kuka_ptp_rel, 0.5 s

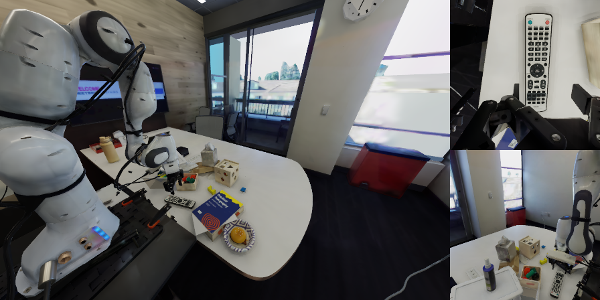R joints 2 27 -2 -159 -4 186 80, 350 5 121, 0 0 -100, 98 22 0, 71. Camera -1 -538 660, 78 45 -44, 50 -87 -1

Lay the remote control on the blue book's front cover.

PTP_REL {A1 1.23, A2 12.76, A3 -0.44, A4 6.24, A5 0.43, A6 6.77, A7 0.85}
GRIP(71.5)
